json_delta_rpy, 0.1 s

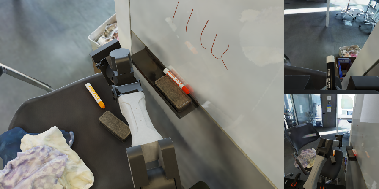R 638 -198 98, 90 -5 -43, -1 -99 10, 16. Camera 150 1 829, 40 -28 -87, -57 -82 0

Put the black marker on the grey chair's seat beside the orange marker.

{"arm": {"position": {"x": -1.3, "y": -0.2, "z": -11.2}, "rotation": {"roll": 0.9, "pitch": 0.8, "yaw": -0.1}, "grip": 0.00}}
